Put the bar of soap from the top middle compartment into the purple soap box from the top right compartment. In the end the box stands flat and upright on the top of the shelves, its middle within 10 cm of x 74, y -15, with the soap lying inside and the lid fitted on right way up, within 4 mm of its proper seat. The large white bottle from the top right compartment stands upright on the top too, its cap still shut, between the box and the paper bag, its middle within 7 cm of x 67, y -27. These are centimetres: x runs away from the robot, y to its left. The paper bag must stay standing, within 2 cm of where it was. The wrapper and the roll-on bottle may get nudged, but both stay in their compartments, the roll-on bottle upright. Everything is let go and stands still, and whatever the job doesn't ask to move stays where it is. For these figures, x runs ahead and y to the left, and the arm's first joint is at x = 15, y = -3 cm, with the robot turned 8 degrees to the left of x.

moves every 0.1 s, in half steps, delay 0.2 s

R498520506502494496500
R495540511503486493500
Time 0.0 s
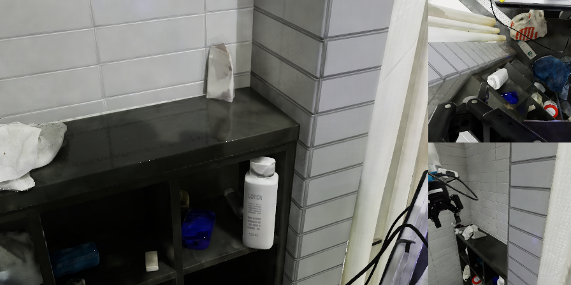C530 R533527397525595519457529415088e602454301

R491576522506474485500
R487602532508462480500
R483622536509454473500
R482632538509452471500
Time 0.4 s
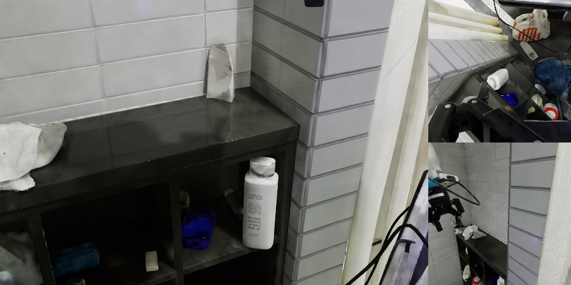C530 R532533398527594522462531413088e601453302

R480634539508450471500
R480634539508450471500
R480634539508450471500
R482636540508452471500
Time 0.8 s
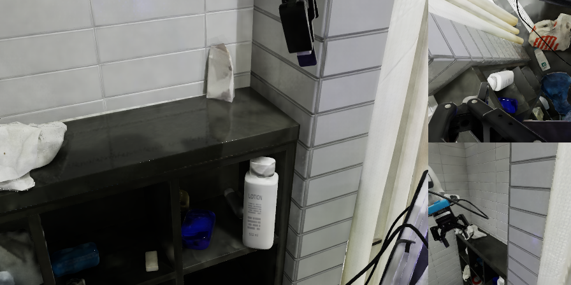C530 R531552403532589534487539409088e593448309

R483640541508456471500
R482642540508456471500
R478648539505458472500
R473650539504458474500
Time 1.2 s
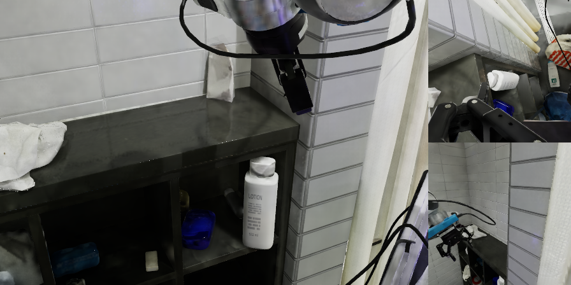C530 R529569409534581548517545412088e577441321

R470652542503458476500
R467654545503458476500
R466654542503458476500
R468650541506458474500
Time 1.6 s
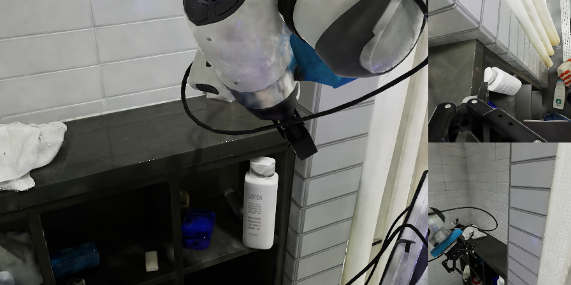C530 R528588413533573560543544422088e555440340

R469640539508458475500
R471632536510458476500
R469624533510456476500
R468620530510454476500
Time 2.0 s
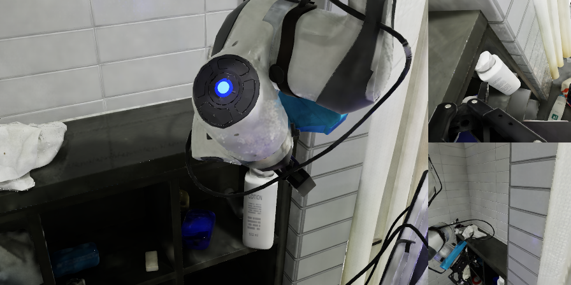C530 R526606417528568568565539435088e536450361

R469618528512454477500e386624564
R473618530512454477500e390630553
R475616529512454477500
R477618530512454477500
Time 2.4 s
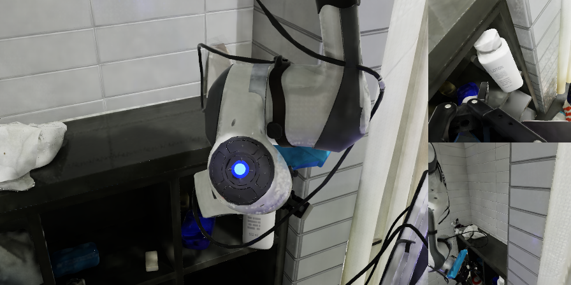C530 R524621420520562576583531453088e521464372

R479616530512454477500
R481616531512454477500
R482616529512452475500
R482616529513452473500
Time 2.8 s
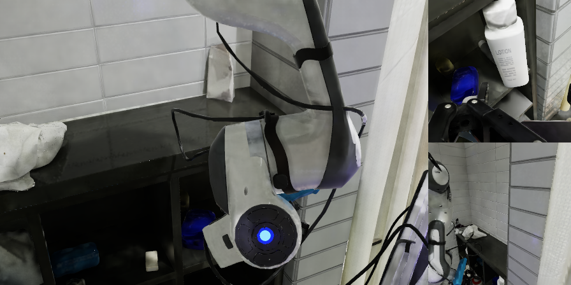C530 R521636423509556582594522475088e509481377

R481616527513450473500
R481614527513450473500
R482600523512458477500
R485584522510464480500
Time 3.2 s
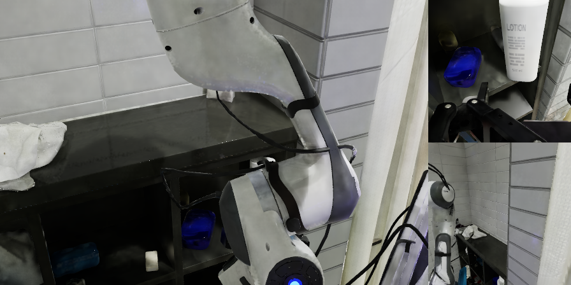C530 R520651425497552586599510497088e501499378

R484556517507476488500
R485532516505484493500
R487514512503490497500
R487504512503492497500
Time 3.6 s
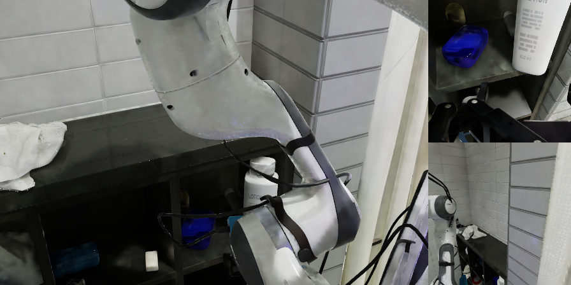C530 R520662427488550586599502512088e497513377

R487500510503494499500
R488500508503494499500
R491502505
R497502503
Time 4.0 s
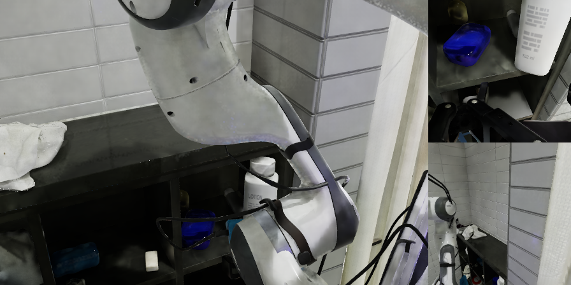C530 R519663428487549586599501515088e497515377

hold
hold
hold
hold
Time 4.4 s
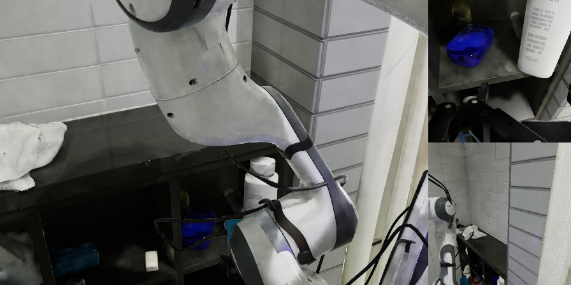C530 R518663428486548586599500516088e497516377

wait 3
R506498507504506500500
R511498515511512500500
R523498529522522500500
R532500539530530499500
R535504542535536499500
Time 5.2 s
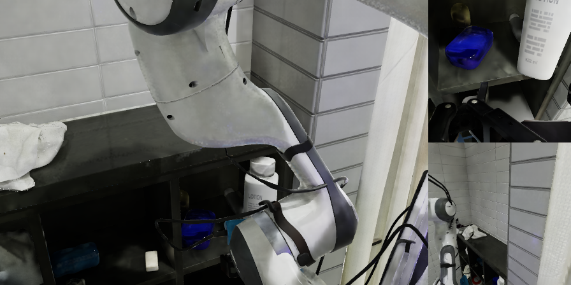C530 R518663430487546588599500515088e496517377

R534508544537538500500
R531510547535534499500
R527510552532530500500
R519510564530524499500
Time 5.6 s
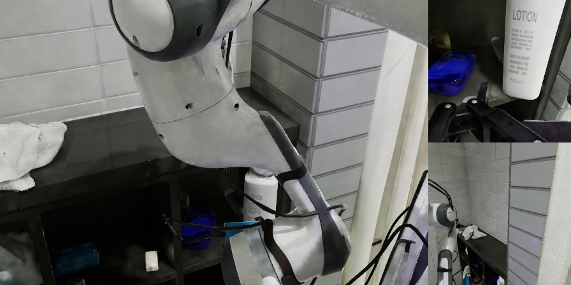C530 R522661437499530595600500501088e496524377

R514510572529518499500
R512510556520514497500
R513508553514512497500
R515506547508510497500
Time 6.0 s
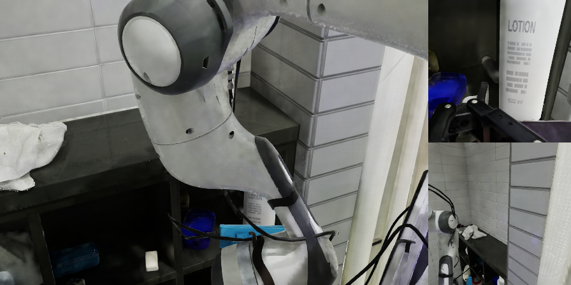C530 R522661445506516599600500494088e498532377

R514504536505510498500
R514502534503510499500
R515504532500510500500
R515506532500508500500
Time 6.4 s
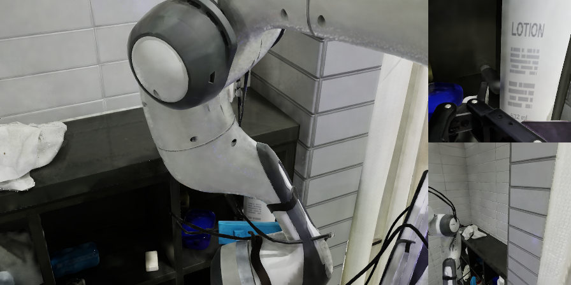C530 R522661452507511599600500493088e499536379

R514508525498508499500
R513512520496508500500e521500528
R513514520496508500500e523498529
R513514522496506500500
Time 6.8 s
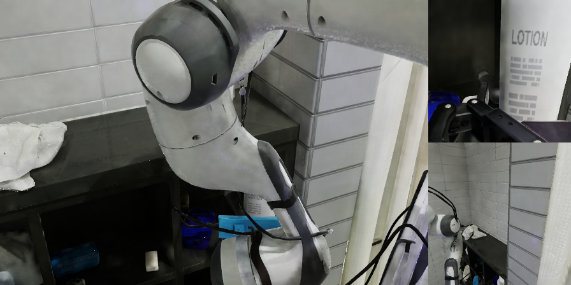C530 R523660455508508599600500492088e500536380

R513514522496508500500
R511512522496506500500
R510512517496506500500
R508512512494506500500
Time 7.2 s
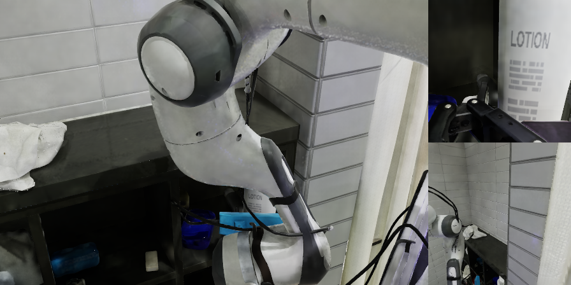C530 R523661458508508599600500492088e502537382

R510514508494506500500
R509514506494506500500
R509512506494506500500
R509512506494506500500
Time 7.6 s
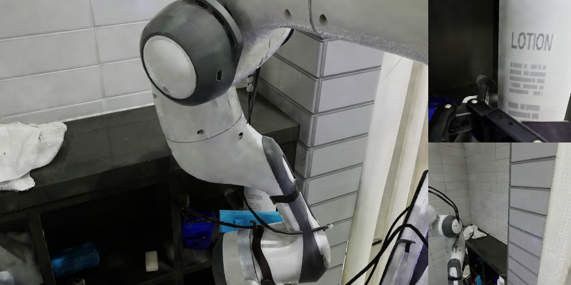C530 R524661459508508599600500492088e502537382

R507510505496506500500
R505506504
hold
hold
